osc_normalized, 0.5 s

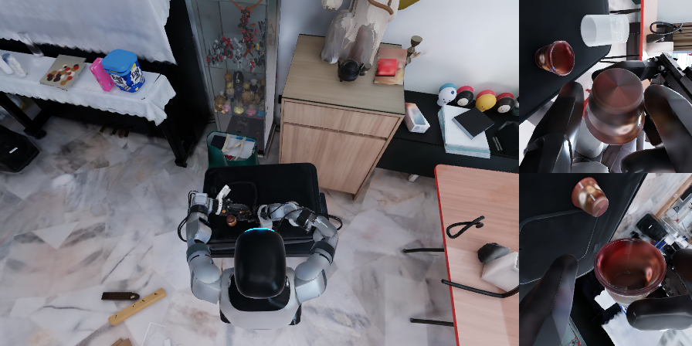R 300 46 844, 26 70 -67, -43 70 57, 68. L 318 57 844, 1 -92 -40, -11 -40 91, 41. Camera -134 -16 1846, 53 1 -85, -1 -100 -2

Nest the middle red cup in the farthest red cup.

[0.001, -0.001, -0.002, -0.001, -0.001, -0.007, -0.06, 0.000, 0.000, 0.000, 0.000, 0.000, 0.000, 0.19]
